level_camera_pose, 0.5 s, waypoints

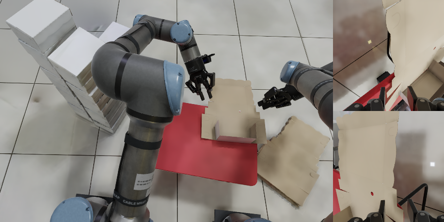R 427 852 442, -65 75 -10, 76 64 -9, 35. L 189 856 482, 38 54 -76, 76 -64 -8, 35. Camera 886, 2 90 43, 100 -2 0
R607713360435575490576564491035 L547714370538554424576436492035

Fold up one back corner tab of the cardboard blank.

R598719361435575489576564493035
